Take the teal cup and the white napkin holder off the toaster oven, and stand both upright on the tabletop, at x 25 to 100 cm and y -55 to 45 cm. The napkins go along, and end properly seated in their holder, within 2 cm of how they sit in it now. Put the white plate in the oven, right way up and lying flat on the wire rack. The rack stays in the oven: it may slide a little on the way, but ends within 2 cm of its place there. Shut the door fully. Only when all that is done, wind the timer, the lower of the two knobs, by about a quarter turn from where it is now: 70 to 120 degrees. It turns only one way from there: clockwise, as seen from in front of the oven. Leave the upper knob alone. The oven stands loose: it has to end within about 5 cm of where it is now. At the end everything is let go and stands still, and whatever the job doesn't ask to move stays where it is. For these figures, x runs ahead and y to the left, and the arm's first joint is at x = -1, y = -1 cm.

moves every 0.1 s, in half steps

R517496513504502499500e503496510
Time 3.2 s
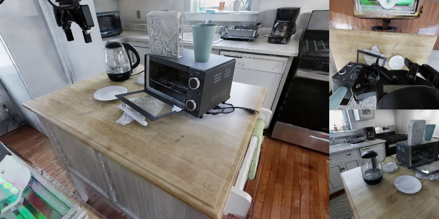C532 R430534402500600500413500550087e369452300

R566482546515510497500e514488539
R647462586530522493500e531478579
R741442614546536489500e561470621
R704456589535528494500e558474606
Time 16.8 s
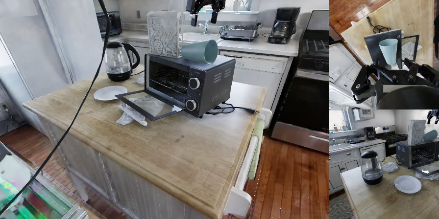C532 R536527421494599514414502449088e437477354

R494506509497456502500e530548520
R495502511500468503500e522536516
R497498510500478500500e515526511
R498496511502484499500
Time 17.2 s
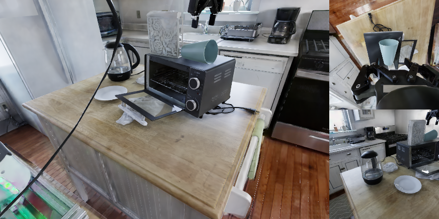C532 R536528421491599511423499436088e440482356

R497494510502488499500
R495494511503490500500
R494494509503490500500
R496496508503492500500
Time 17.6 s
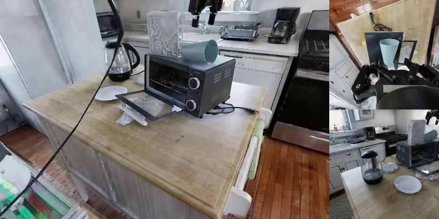C532 R536528421491599511425500434088e441482356

R498498507
R498500504
R498500504
hold
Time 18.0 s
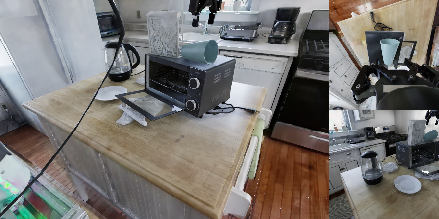C532 R536528422491599511426500432088e441483357

hold
hold
R496516505
R495534504
R492556506
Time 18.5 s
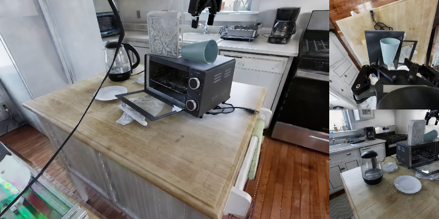C532 R535530422490599511426500432088e441483357

R491574509
R486578508
R481572504
R477564502
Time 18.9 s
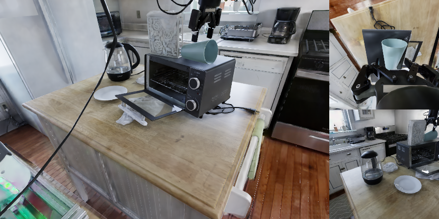C532 R536542424489599511426500432088e440483357

R477558499
R476556498
R476556498
R478538497
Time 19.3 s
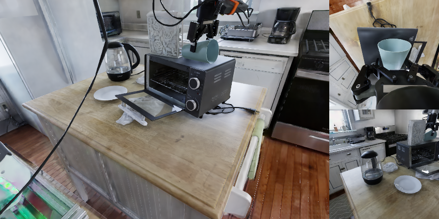C532 R535551425489599511426499432088e439481357

R479520495
R481504494500500497460
R484496495500500497460
R481498491499500498460
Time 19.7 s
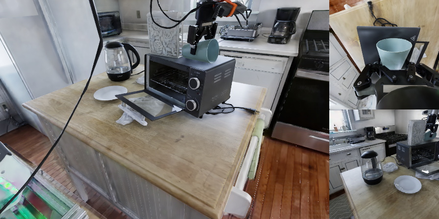C532 R535550426491599512426502432075e438479357

R482508489498500501460
R483522487498500504460
R489528488496500505460
R497524492
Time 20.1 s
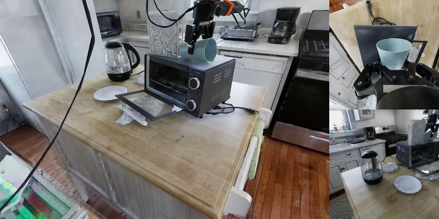C532 R532551425490599512426501432075e436477356

R502514496
R504508499
R504508499
R506490498
R509474496
R511450495
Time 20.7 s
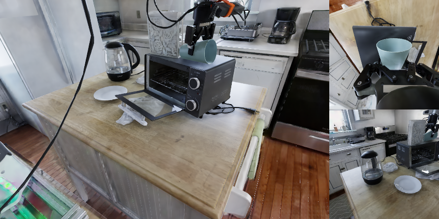C532 R533551424490599511426500433075e436477356

R509426496
R509418499
R510422500
R508446501
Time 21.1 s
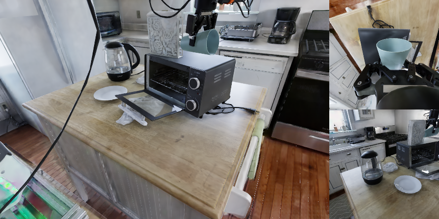C532 R533542423490599511427500432075e436477355

R507466502
R507482502
R505490504
R505490504
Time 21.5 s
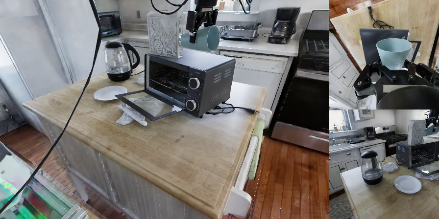C532 R533540423490599511427500432075e436477355

R505488504
R508486504
R509484506
R508484507
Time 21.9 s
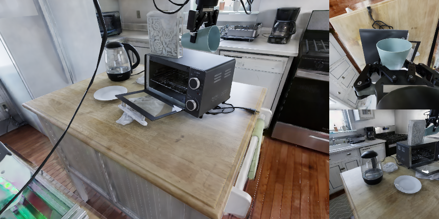C532 R534540422489599510427499432075e438479356

R502488506
R499494506
hold
hold
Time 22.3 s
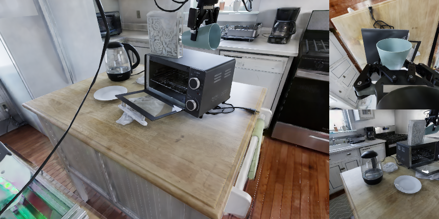C532 R534538423490599511427500432075e438479356

hold
hold
hold
hold
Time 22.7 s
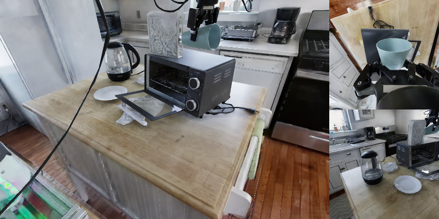C532 R534538423490599511426500432075e438479356

R497500485496498491490
R494500472490494483490
R491498454484490472490
R481494440478486464490
R473492428476484460490
